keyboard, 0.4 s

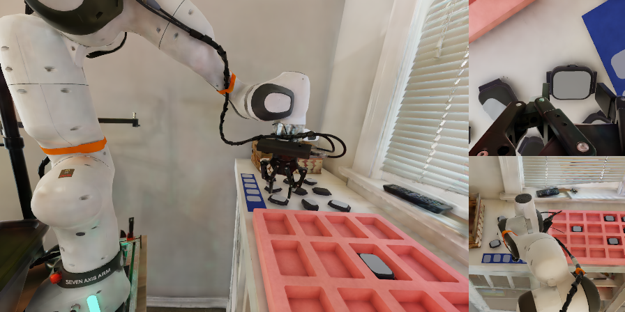R 162 252 536, 1 100 0, -88 1 47, 55. Camera 286, 2 26 97, 100 -7 0

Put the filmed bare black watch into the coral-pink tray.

> f10 z12
